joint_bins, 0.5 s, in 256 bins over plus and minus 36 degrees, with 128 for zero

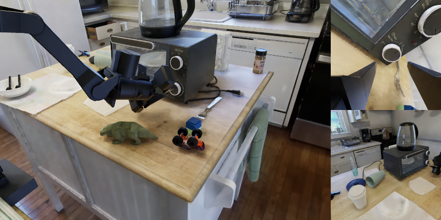R joints -28 113 52 39 -9 -53, 467 -215 77, 88 -28 -38, 7 -71 70, 56. Camera -68 -550 405, 71 46 -53, 52 -85 -4

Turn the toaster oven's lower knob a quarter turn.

129 137 138 128 128 126 166
